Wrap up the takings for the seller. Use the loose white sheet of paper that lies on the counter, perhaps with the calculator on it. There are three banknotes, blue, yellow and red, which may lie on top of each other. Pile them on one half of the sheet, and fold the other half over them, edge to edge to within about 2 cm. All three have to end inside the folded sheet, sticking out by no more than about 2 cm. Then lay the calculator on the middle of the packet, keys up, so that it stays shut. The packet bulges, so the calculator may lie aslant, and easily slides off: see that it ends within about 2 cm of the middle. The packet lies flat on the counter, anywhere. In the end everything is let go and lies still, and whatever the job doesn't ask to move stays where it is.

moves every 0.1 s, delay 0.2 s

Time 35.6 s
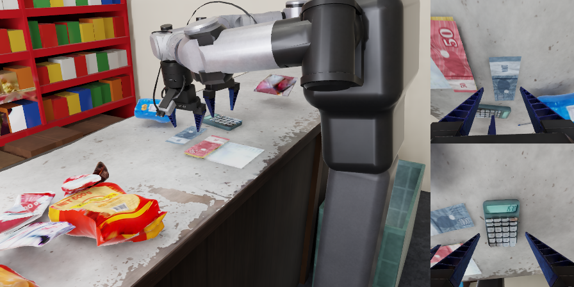C523 R507607575500600500565500576103e567528576 L477610543508598515412500548084e496535470

L496501504
L498500504
L499499503
hold
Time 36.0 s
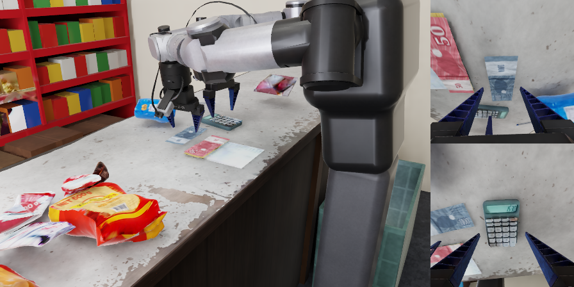C523 R507607575500600500565500576103e567528576 L476611544508598517412499547084e497535471

L500498501
L501498501
L500498501
hold
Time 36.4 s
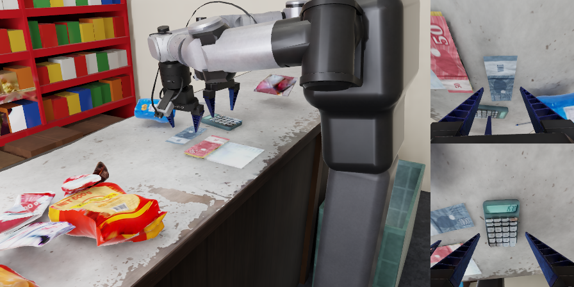C523 R507607575500600500565500576103e567528576 L476610544508598517412499547084e497535472

hold
hold
hold
L501506500500501499500
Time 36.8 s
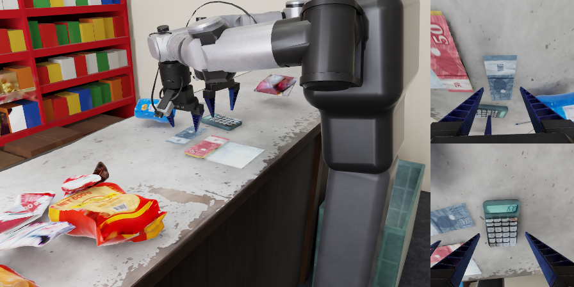C523 R507607575500600500565500576103e567528576 L476610544508598517412499547084e498535472

L501513499
L501514499
L501512499
L500509499
L500507498
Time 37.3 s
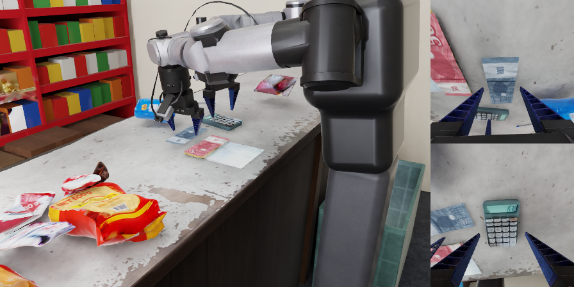C523 R507607575500600500565500576103e567528576 L476614545509598517412500548084e499536473

L500505498
L500505499
L500504499500501501461
L500503499500501501461
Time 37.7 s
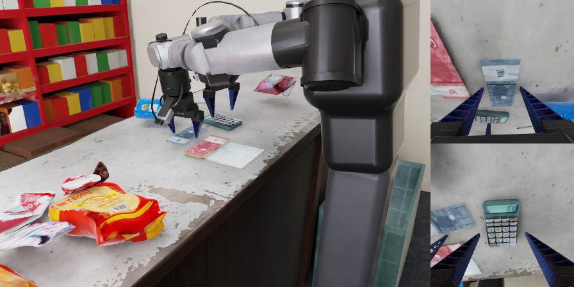C523 R507607575500600500565500576103e567528576 L476616544509598517412500548084e499537474

L499503498499500500475e502499502
L498503498499499500483
L498503498499500501483
L499503498499500501483
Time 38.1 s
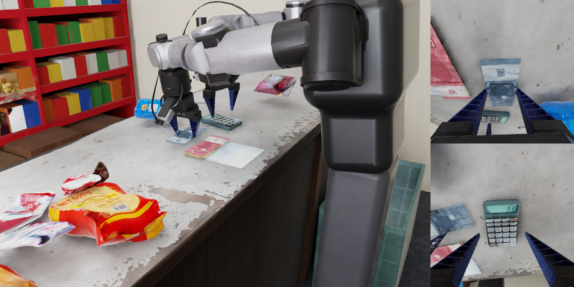C523 R507607575500600500565500576103e567528576 L477616545510598518412500548063e499537474

L499497498
L499491498
L499479498
L500471499
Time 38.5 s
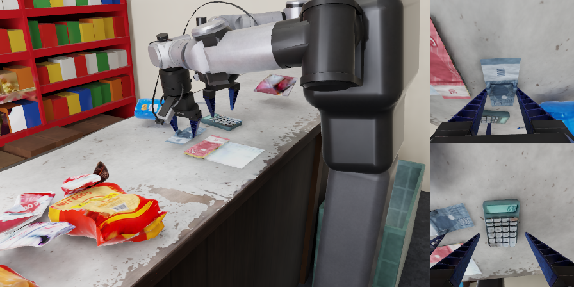C523 R507607575500600500565500576103e567528576 L476614544509598517412500548063e499536473

L500481501
L500495501
hold
hold
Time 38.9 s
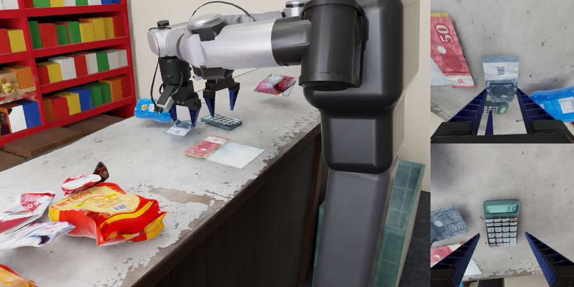C523 R507607575500600500565500576103e567528576 L476607544509598517412499548063e495533470

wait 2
L508500489
L515499478500501500490
L518500471500503500490
L521499473500504500490
L519499473500503500490
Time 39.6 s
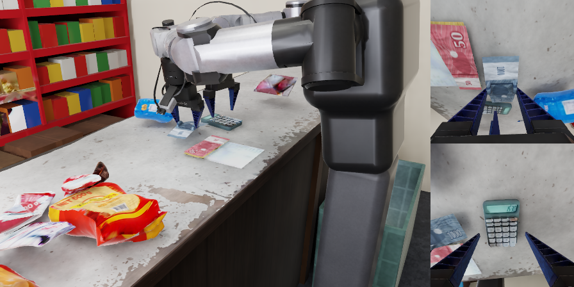C523 R507607575500600500565500576103e567528576 L481606537509598517412500548063e490535460

L519499473500503500490
L518502473
L516503477
L511503485
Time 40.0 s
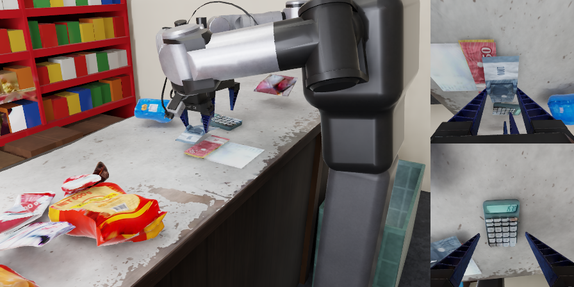C523 R507607575500600500565500576103e567528576 L488606526510598517414500551063e485536448

L508507490500501500490
L506510491
L505510491
L503508493e501509494
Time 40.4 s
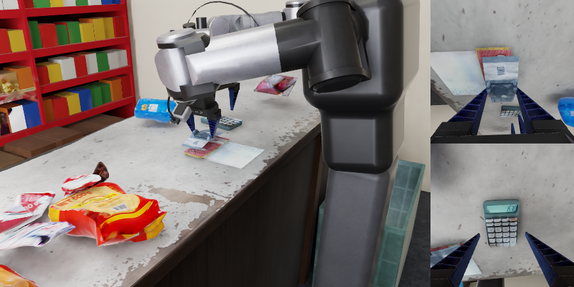C523 R507607575500600500565500576103e567528576 L492608521510598517414500552063e483538442

L503507495e502509495
L504505496
L503503498
L500504499
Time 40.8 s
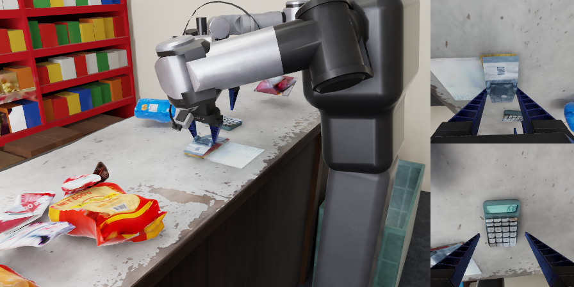C523 R507607575500600500565500576103e567528576 L493611519510598516415500552063e483541440

L499505499
L499506499
L499506499
L500504500
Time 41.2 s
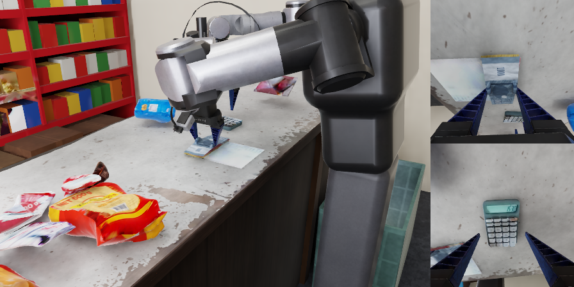C523 R507607575500600500565500576103e567528576 L493612519510598517414500552063e484542439

L501502500
hold
hold
hold
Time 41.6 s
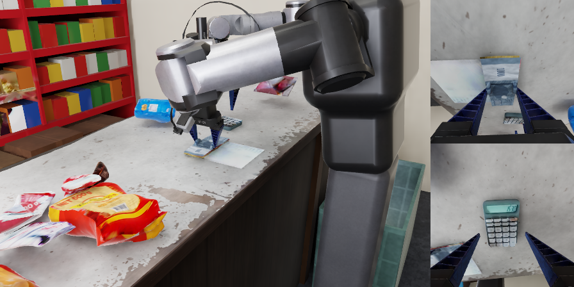C523 R507607575500600500565500576103e567528576 L493613519510598517414500552063e484542439

L500501499500501500518
L500501500500501500518
L500501500500500500513
hold
hold
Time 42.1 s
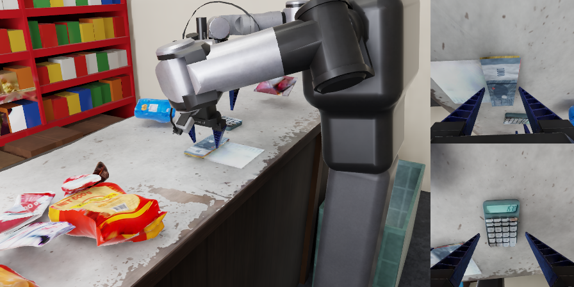C523 R507607575500600500565500576103e567528576 L493613519510598517415500552080e484542439

hold
hold
L500492500
L500485500
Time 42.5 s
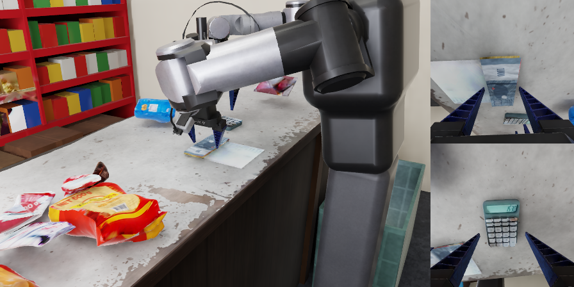C523 R507607575500600500565500576103e567528576 L493614519510598517415500552080e484542440

L510487495498500502491
L521493489497500503491
L528497487496501503485
L527498486496501503489
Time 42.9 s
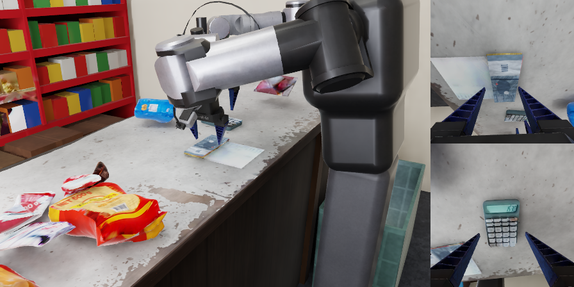C523 R507607575500600500565500576103e567528576 L498610516508599514414500552072e483540440

L528498487496502502485
L528498487496502502489
L527497487496501503485
L527497487496501503489
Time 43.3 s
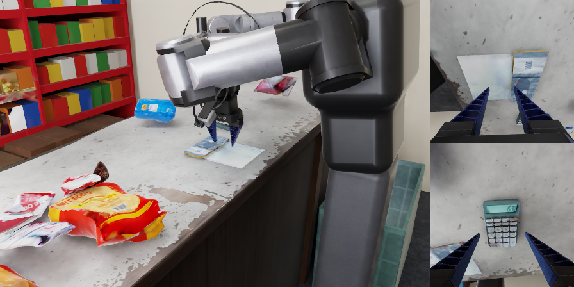C523 R507607575500600500565500576103e567528576 L509609510505600508415500552053e483540441

L516498493498501502494
L514499494498501501489
L516499492497500502490
L517498492498501502494
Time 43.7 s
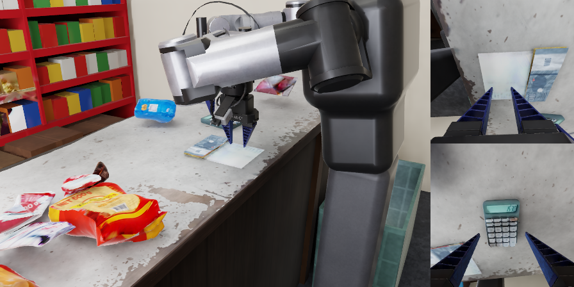C523 R507607575500600500565500576103e567528576 L517609506502600504415500552038e484540444

L509499495
L507501496e499490504
L508503496499501500500e499490505
L505502496
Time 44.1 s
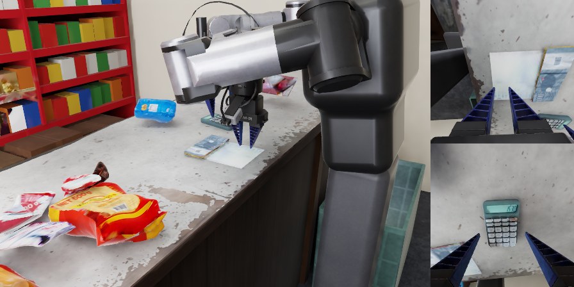C523 R507607575500600500565500576103e567528576 L523609504501600502415500553032e485540446

L505502497
L506502498500500501500
L506502498
L505502497e500494504
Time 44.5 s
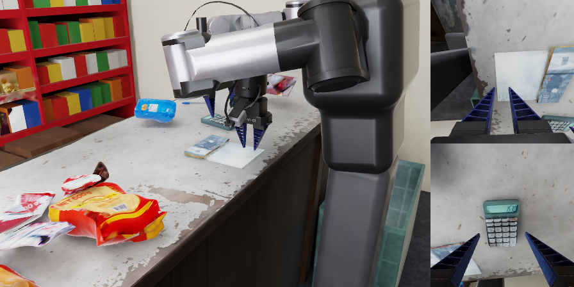C523 R507607575500600500565500576103e567528576 L525610503500600501415500553032e484538447

L504502497e499493504
L502501498
hold
hold
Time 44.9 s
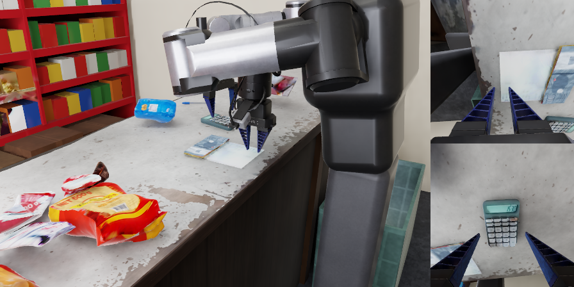C523 R507607575500600500565500576103e567528576 L527611501500600501415500553032e485537448

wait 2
L498504501499499500500
L497508502
L498511502
L500511500
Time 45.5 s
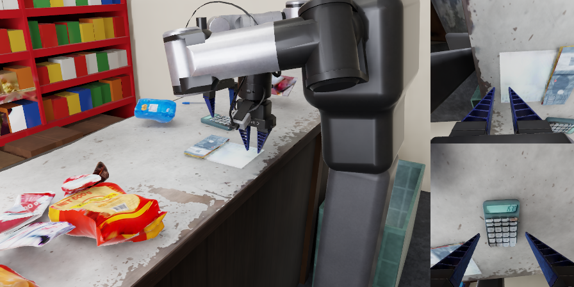C523 R507607575500600500565500576103e567528576 L526612502500600500415500553032e485538448

L500508499
L500506499
L500503500500499500468
L500502500500499500468
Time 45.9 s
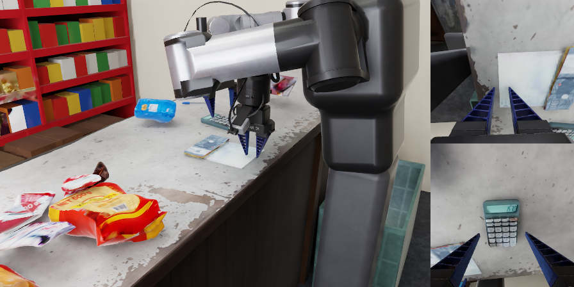C523 R507607575500600500565500576103e567528576 L526615502500600500415500553032e485539448

L501502499500500500483
L500502498499500500494
L500502498499500500494
L500501498499500500494
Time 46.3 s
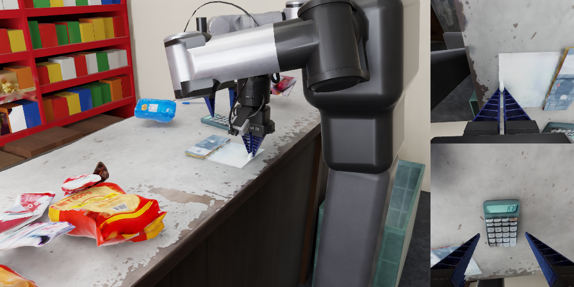C523 R507607575500600500565500576103e567528576 L526615502500600501415499552008e485539448

L500496499
L499492499
L497484502
L494479503
L495486503
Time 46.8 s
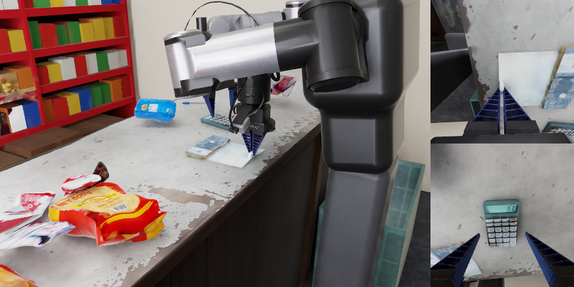C523 R507607575500600500565500576103e567528576 L526612502500600499415500552008e485538449

L498495502
hold
hold
L493488504
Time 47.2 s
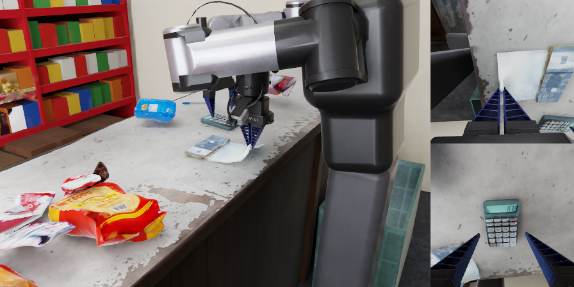C523 R507607575500600500565500576103e567528576 L525609503500600500415500552008e484535449

L487476508
L479473513
L478475513
L475480515
